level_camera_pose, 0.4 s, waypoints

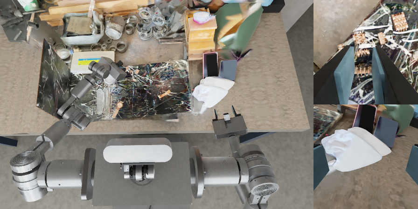R 360 1071 325, -2 37 93, 95 -29 14, 82. L -217 1156 619, 36 85 39, 71 2 -70, 17. Camera 1207, 0 95 32, 100 0 0
R590768331498537593595471514082 L446789405536585539571502430017

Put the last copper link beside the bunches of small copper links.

L443795408527584547587501450011
